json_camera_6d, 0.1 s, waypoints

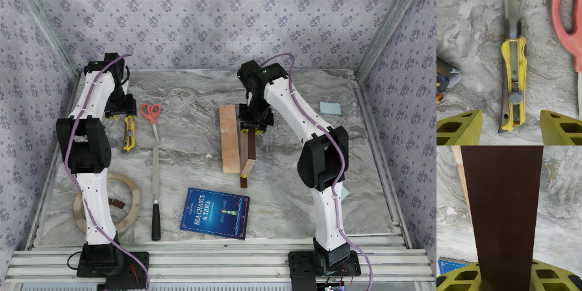R 100 -47 973, -12 50 86, 99 9 8, 22. L -324 -102 1064, -7 41 91, 99 -9 11, 43. Camera 971, 0 -49 -87
{"right": {"position": [0.100, -0.047, 0.973], "rotation": [0.039, -0.859, 0.510, 0.992, 0.094, 0.082], "gripper": 0.022}, "left": {"position": [-0.324, -0.102, 1.064], "rotation": [-0.125, -0.910, 0.396, 0.990, -0.087, 0.113], "gripper": 0.043}}

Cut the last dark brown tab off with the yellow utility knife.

{"right": {"position": [0.103, -0.047, 0.976], "rotation": [0.151, -0.847, 0.510, 0.983, 0.182, 0.011], "gripper": 0.000}, "left": {"position": [-0.323, -0.090, 1.082], "rotation": [-0.127, -0.873, 0.472, 0.992, -0.112, 0.060], "gripper": 0.043}}
